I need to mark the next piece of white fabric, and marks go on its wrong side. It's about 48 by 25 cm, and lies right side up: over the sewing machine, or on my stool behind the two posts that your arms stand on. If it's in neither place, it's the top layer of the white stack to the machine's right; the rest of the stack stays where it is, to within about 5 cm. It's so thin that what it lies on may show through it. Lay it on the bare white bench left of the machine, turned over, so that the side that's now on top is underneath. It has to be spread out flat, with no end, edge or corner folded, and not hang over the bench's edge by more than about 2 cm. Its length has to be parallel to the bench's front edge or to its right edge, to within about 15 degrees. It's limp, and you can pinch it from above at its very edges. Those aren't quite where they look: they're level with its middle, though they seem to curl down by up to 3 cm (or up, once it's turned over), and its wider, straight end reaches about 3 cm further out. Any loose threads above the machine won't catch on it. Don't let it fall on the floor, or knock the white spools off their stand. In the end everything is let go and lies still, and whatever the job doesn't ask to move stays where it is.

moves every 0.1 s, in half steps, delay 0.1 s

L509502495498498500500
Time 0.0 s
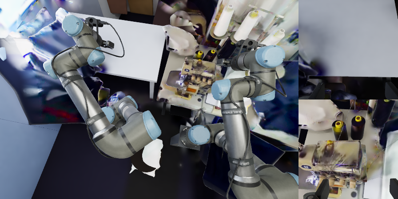C570 R607668364507587549599501484088 L431672397510588546599497484087

L517506490
L534512481494494503500
L545516476492492503500
L566520465489486506500
L577524457487484506500
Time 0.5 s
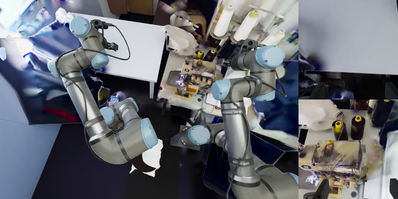C570 R607668364507587549599501484088 L437674393507590543599498488087

L596530446485482506500
L607534441483480506500
L619542429479476507500
L622546421477474509500
L615548409479472507490
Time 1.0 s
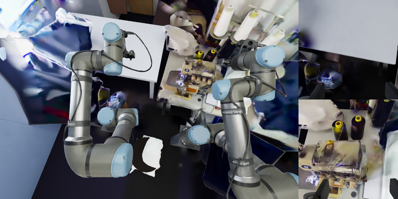C570 R607668364507587549599501484088 L461682379496595530600503505087

L606550403479472507490
L592552394480468505485
L583554388480468505494
L568558378484466504490
L559562371484466504495
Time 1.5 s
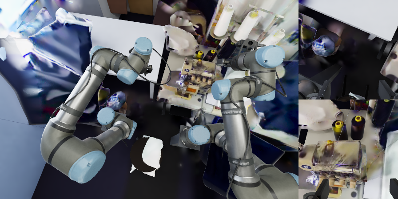C570 R607668364507587549599501484088 L483694356486598512596510527072

L548566362486464502490
L541566357486464502494
L532568352488462502491
L528566351488462502495
L518566352488464502493
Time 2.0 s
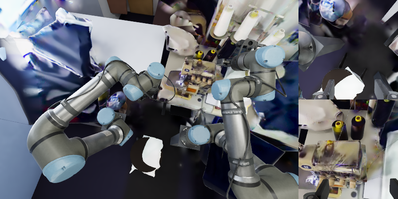C570 R607668364507587549599501484088 L493709324483599497584516552060

L514564353490464499500
L504564354490466501493
L500566351492464501500
L490564352492466503493
L484564353494466503500
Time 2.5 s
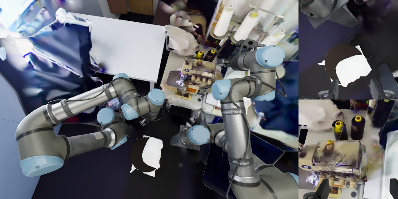C570 R607668364507587549599501484088 L495724290485598485566521572051

L476564354494468503493
L470564353494468503500
L467560361494472503500
L468556371494474503500
L472548389496476503500
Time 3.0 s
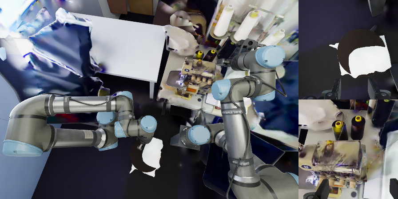C570 R607668364507587549599501484088 L489738257488597477546526585043

L476544400496478503500
L481534422498482502500
L483530434498486502500
L488520455498490500500
L489516467498494500500
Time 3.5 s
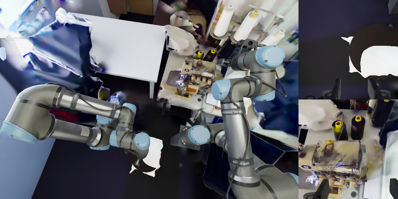C570 R607668364507587549599501484088 L485746237490596473532529590043

L496508484
L497504492
hold
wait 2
L497508492504498499500
L494516485508498499500
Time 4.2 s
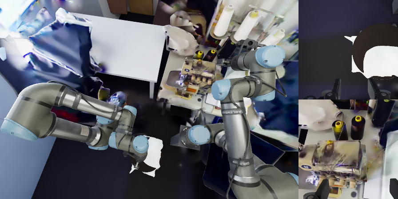C570 R607668364507587549599501484088 L484748234491596472531529591043

L490534469518496498500
L486546459523496495500
L482564440533494493500
L478574430539494491500
L472590413549492489500
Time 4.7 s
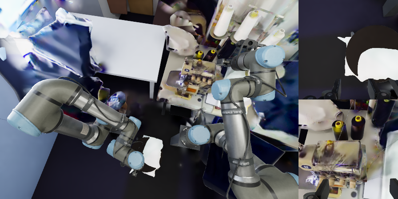C570 R607668364507587549599501484088 L481758225495599489528512595043

L469598405553492489500
L468604397557490488500
L466608398557490488500
L466608398559490488500
L466608398557490488500
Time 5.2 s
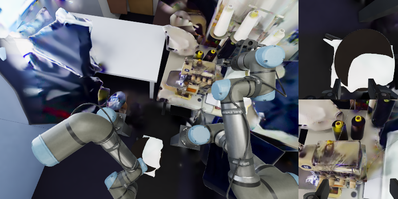C570 R607668364507587549599501484088 L473780203503595532520468593043

L468604403557490488500
L467604410555492488500
L472604429553494489500
L476606443549494489500
L485604466545496492500
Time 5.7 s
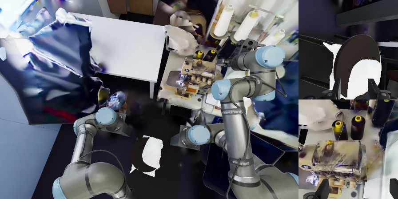C570 R607668364507587549599501484088 L466804182508571570510430571043

L487602478541496492500
L492600499538498495500
L493600511534500495500
L499590520530500498500
L499584520528500498500
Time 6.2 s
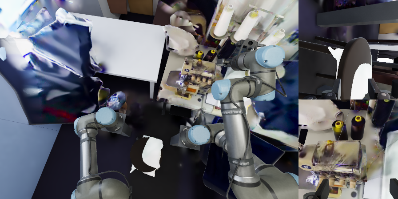C570 R607668364507587549599501484088 L464827180509546588505411546043

L500566516522500497500
L500556514518500498500
L499538510512500498500
L499530508510500499500
L501514504
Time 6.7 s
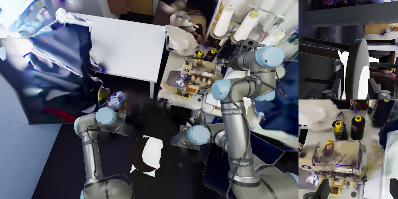C570 R607668364507587549599501484088 L464840183509532594503405532043

L500506502
hold
hold
L501504510
L502508518
L503514540
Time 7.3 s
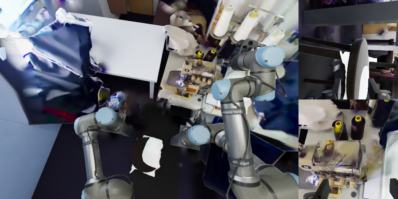C570 R607668364507587549599501484088 L464842185510531595503405531043

L507516550
L506518560
L508518557
L507516552
L506512546
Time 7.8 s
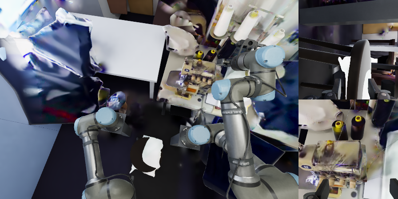C570 R607668364507587549599501484088 L465846197510531595503405530043

L504508530
L505504522
L505502507500500500460
L503500504500500502460
L502498498500500500460
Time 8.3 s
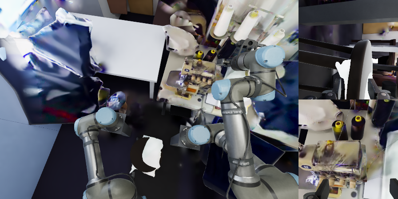C570 R607668364507587549599501484088 L465848203510530595503405530043

L500498500500500500472
L502498500500500500487
L500500500500500500490
L500500500500500500490
L500500500500500500490
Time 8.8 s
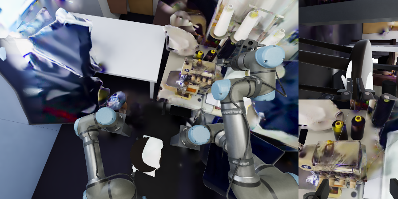C570 R607668364507587549599501484088 L465848203510530595503405530010

hold
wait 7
L502490500498498502490
L502480502496498503490
L503460504493498507490
L503450504489498508490
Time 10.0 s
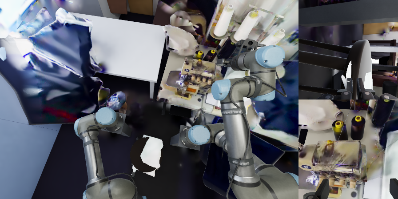C570 R607668364507587549599501484088 L466846203509532594504405531010

L505430505486496512490
L507418507486494512490
L507396509482494517490
L507386509480494519490
L508366513475492524490
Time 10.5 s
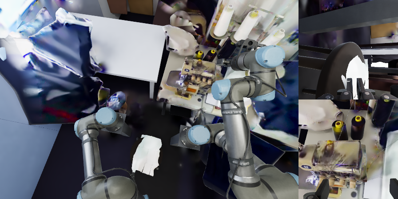C570 R607668364507587549599501484088 L467828205502543590513410542010

L510354515473490526490
L510342515471490526490
L510338515471492526490
L510336515471492526490
L510334517470490528490
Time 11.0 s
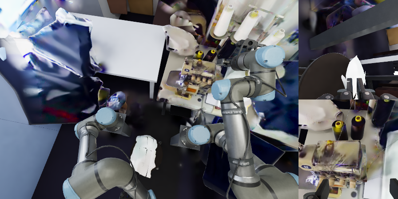C570 R607668364507587549599501484088 L469794208485560579526425561010

L510336515470490528490
L508336517472490528490
L511342523471490526490
L514346528473490524490
L520360542473490522490
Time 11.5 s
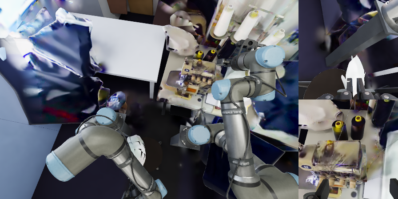C570 R607668364507587549599501484088 L471756213465570562534448578010

L521370552474492520490
L526386569474490516490
L527396579476490515490
L532410599478490513490
L535420608479492511490
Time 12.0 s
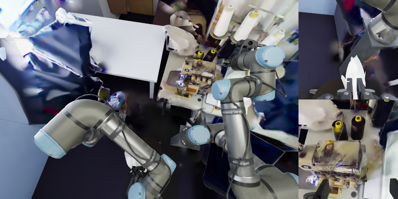C570 R607668364507587549599501484088 L477729227450575544534470589010

L540436626481490507490
L545446633482490504490
L547458647482488502490
L545462651484490502490
L540468656484488502490
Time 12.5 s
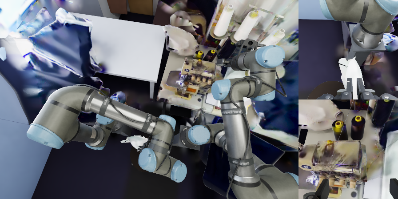C570 R607668364507587549599501484088 L487715257444578528527486595010

L537468654484490502490
L530472655482488500490
L526472656482490500490
L516476657484488500490
L510478658484488502490
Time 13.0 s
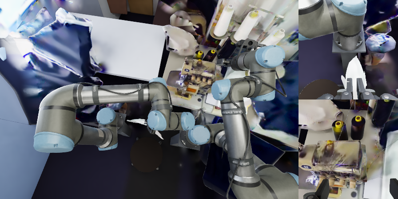C570 R607668364507587549599501484088 L494708292441580512519499598010

L493482652484488502490
L480484648482488502490
L459488643484488502490
L447490641484488500490
L431494631486490502490
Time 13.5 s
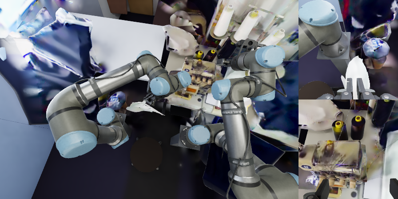C570 R607668364507587549599501484088 L490705327439580496509512599010

L424496624484490502490
L422496606486490502490
L422498596488490502490
L426498579492492501490
L429500568492494501490
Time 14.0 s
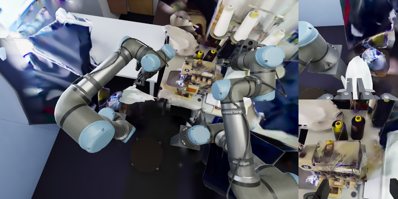C570 R607668364507587549599501484088 L473704352439578483501523597010

L438500551492496501490
L449500541494496501490
L464502529
L473502524
L488502512
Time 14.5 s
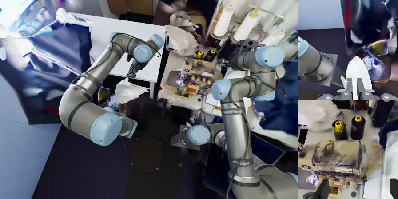C570 R607668364507587549599501484088 L461703363440576477498527596010

L495500505
hold
hold
hold
hold
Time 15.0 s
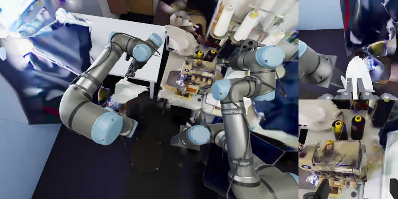C570 R607668364507587549599501484088 L460703364440576477498527596010

L497514505498500498490
L495526509
L489556520495498493490
L486576528495498491490
L477608539492496485490
L474626546492498485490
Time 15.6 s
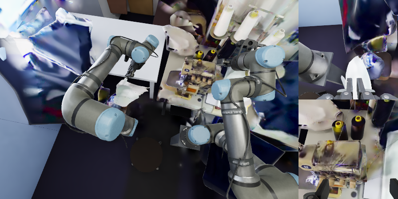C570 R607668364507587549599501484088 L457714368443578475498530595010

L472636558491498479490
L473634566491500477490
L478620586492500473490
L481612597492502471490
L488588619498504468490
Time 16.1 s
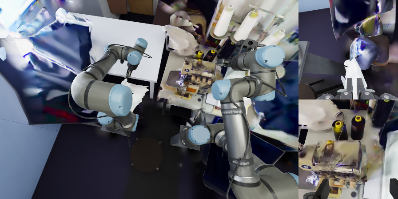C570 R607668364507587549599501484088 L452743383458585469504536593010

L492572632504506467490
L500542645514506470490
L502526649518508471490
L509492650521506479490
L510470648522506483490
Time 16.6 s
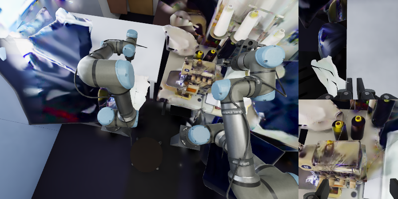C570 R607668364507587549599501484088 L451755414478595477516527595010

L514440643519502491490
L513428636513502494490
L514420633508500499490
L518420633
L521432636504502501490
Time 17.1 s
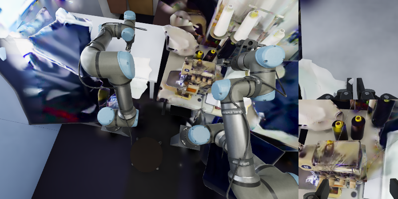C570 R607668364507587549599501484088 L454741446484598489519514597010

L521444638504502501490
L521476634506502499490
L522496630506502497490
L522528618505506495490
L522544612505508495490
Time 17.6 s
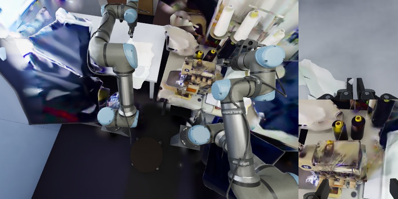C570 R607668364507587549599501484088 L458732474484598493520510597010

L520564600505508493490
L519570596507508491490
L518576588507508489490
L516576587507508489490
L513574583509508489490
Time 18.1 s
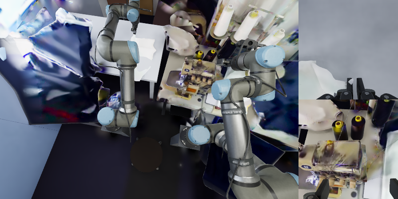C570 R607668364507587549599501484088 L463747499490600499528503596010

L515574579509508489490
L512570571509508489490
L513568567509506489490
L509558553509504489490
L508548545507504491490
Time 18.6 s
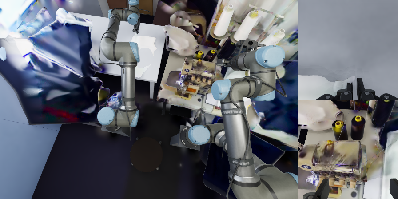C570 R607668364507587549599501484088 L466762516499600507533494594010

L504532530505504493490
L503524522503502495490
L501514508
L501510504
L500504500
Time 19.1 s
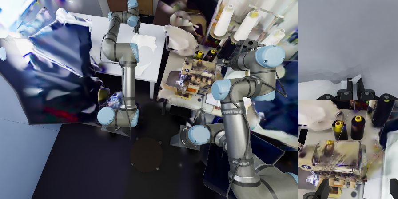C570 R607668364507587549599501484088 L467768521504599510534489593009

L500504500
L500506500
hold
hold
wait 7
L500500500500500500514
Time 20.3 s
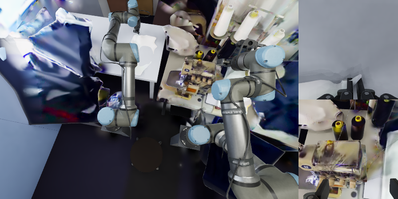C570 R607668364507587549599501484088 L467768522504599510534489593009

L498498500500500500507
L500496498500500500519
L500492498500500500511
L499472494500500500511
L499450492
